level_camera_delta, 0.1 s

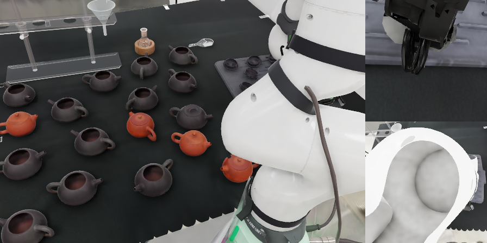R 376 682 760, 0 100 0, -20 0 98, 50, tips -14 -75 261, -15 -1 267, -38 -48 187, -55 -49 184, -73 -50 175. Camera 724, 2 70 71, 100 -4 0

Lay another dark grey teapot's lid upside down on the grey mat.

R508512507499499501484t500500500
